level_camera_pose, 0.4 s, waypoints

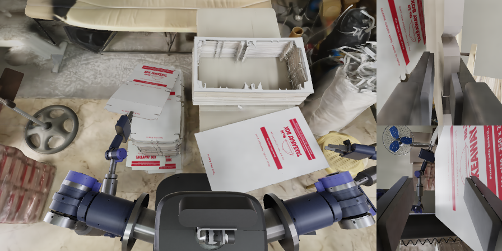R 741 1110 320, -95 15 25, 17 99 4, 37. L -358 1223 568, 21 31 93, 7 -95 31, 9. Camera 1212, 0 93 37, 100 1 0
R685778330405515525517599504037 L410806392521531593507405531009

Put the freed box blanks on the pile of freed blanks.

R685778330405515526517599504036 L423826382512532594504405531000
